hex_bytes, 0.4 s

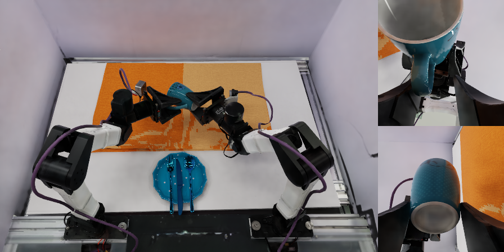R 18 785 565, -61 11 79, 11 99 -5, 69. L -35 761 533, 85 14 51, 5 -98 19, 43. Camera 964, 1 86 51, 100 -1 0

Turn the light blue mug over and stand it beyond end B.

7FE8047FB7F47FC800ABF8007F95EE8097FB7FB7E8
